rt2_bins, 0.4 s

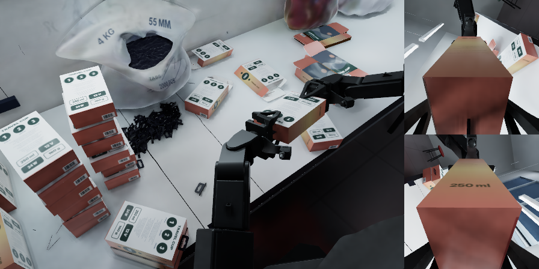R 407 -209 255, -3 100 6, 32 -4 95, 55. L 383 -67 270, 12 -99 -8, -32 4 -95, 80. Camera 77 399 832, 54 -37 -75, -58 -82 -1

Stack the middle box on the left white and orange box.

0 128 128 128 128 128 128 127 128 127 129 128 128 128 50
